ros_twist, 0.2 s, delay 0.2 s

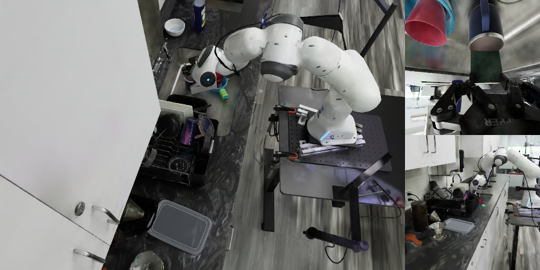R 652 -316 28, 31 -75 -58, 92 39 0, 61. Camera 472 771 1187, 6 -50 -86, -99 -12 0

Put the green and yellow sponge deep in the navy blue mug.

twist: {linear: {x: 0.001, y: -0.003, z: 0.002}, angular: {x: 0.00, y: 0.00, z: 0.00}}
gripper: {position: 0.020}
